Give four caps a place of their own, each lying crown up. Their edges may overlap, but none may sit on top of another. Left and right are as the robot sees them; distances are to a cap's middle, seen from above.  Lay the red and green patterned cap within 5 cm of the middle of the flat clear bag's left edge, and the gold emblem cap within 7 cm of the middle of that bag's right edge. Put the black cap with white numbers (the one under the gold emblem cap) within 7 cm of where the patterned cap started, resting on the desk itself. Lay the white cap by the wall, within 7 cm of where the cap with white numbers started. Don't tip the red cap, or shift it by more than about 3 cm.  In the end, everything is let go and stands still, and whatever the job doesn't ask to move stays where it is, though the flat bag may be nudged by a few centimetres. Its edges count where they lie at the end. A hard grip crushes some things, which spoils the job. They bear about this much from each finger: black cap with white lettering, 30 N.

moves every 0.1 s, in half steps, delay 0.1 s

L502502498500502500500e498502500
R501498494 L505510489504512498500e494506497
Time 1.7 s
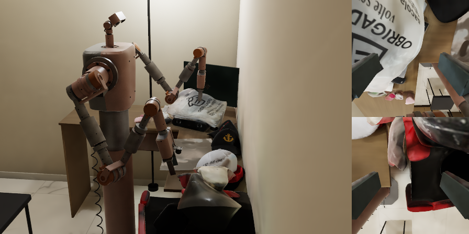C519 R498676593527596495491498400078e438674586 L536660799497600500490500401078e494654806

R501498494 L512520481507522493500e487514495
L519530472509530489500e483518494
L521536466513540489500e479522492
L524540459517548486500e475526490
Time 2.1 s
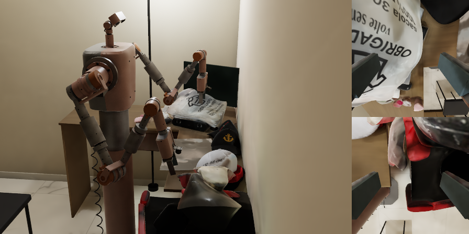C519 R498676593527596495491498400078e438674586 L540664796504600506473506404078e492656805

L527542451519554484500e471528489
L527546443521560484500e469530487
L524544433523566484500e467530487
L521540426523570484500e465530487
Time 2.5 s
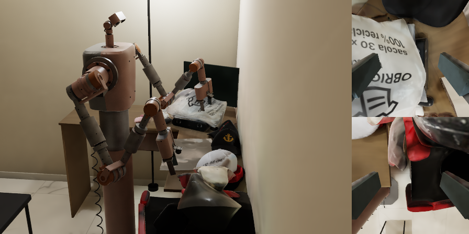C519 R498676593527596495491498400078e439674586 L546671788517597514443522420078e487661804

L516536418525570484500e462530486
L510532415525570484500e462528486
L503528409525568484500e461528488
L497522408525564484500e463526488
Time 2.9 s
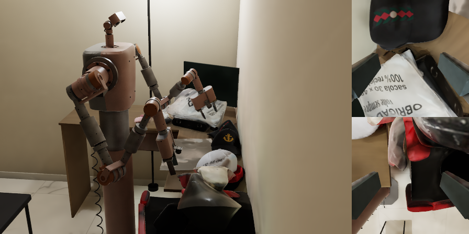C519 R498676593527596495491498400078e439674586 L551679771540590517415544470078e479667801

L491516410523560484500e465522487
L486512419519552486500e469520491
L485508431515542489500e473516493
L485506445509532491500e479512492
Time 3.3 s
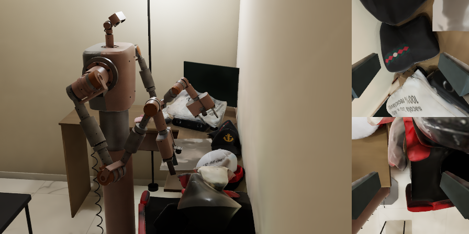C519 R499676593527596495491498400078e439674586 L551681757555583512416554509078e474671800

L489504465506518495500e487508495
L492502483502508500500e495502494
L493500493
L493502495
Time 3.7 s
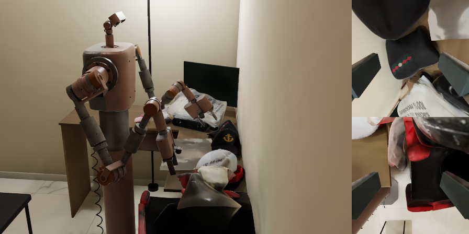C519 R499676593527596495491498400078e439674586 L550682750560580508421557524078e471672799

L495502492
L495502492
L495502494
L498500496
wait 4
L500508502497494490500
L499516506494486482500
L495524509494486480500
L497522508494486478500
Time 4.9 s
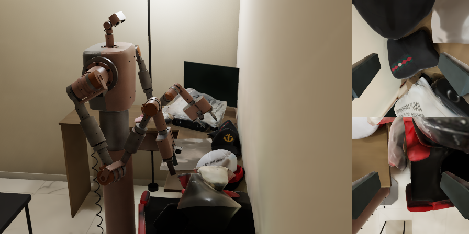C519 R499676593527596495491498400078e439674586 L549683750566575509425564518078e466675800

L497522508496486478500
L497524508496486480500
L497524508496486480500
L497522508494486480500
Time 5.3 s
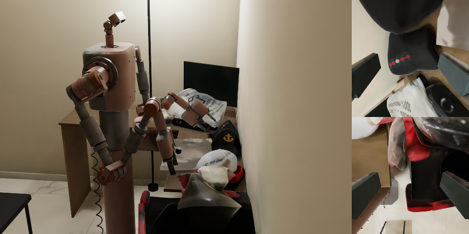C519 R499676593527596495491498400078e439674586 L549687751576564514435576506078e457679804

L497522508494486480500e443518495
L497522506496486480500e441516490
L495524507494486480500
L495524509496486480500
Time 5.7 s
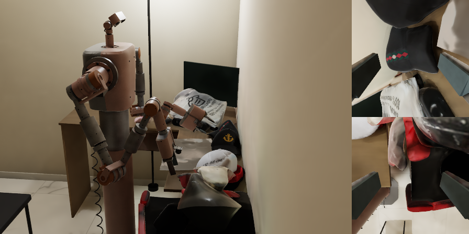C519 R499676593527596495491498400078e439674586 L549691753582554519446584498078e449681804

L497522508496486480500
L499522508496486480500e467506489
L509518507500492482500e475504494
L515518507504498482500
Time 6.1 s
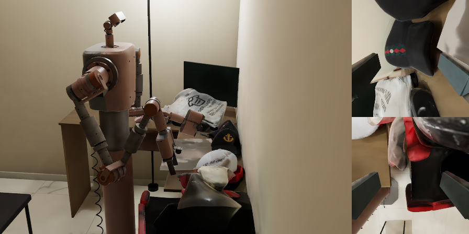C519 R499676593527596495491498400078e439674586 L549695754588540526462592488078e442683804

L519512506505500487500
L517506508504502496500
L519500506
L519500506502500498500e499500494
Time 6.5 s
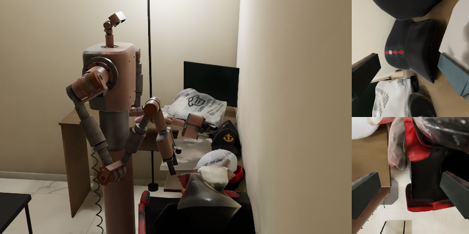C519 R499676593527596495491498400078e439674586 L552697755590533527468594490078e442683805

L519500506502498496500e499500492
L519500506
L512496503501500494460
L504490500503500490460
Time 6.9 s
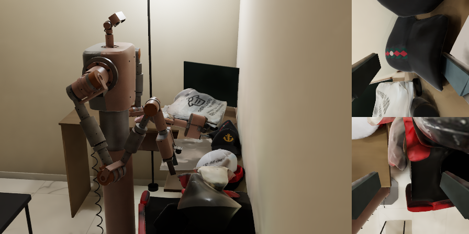C519 R499676593527596495491498400078e439674586 L556697757591531528471595491068e443683805

L500488500505500489460
L500490500503500492460
L502490500503500492472
L502488502503500490493
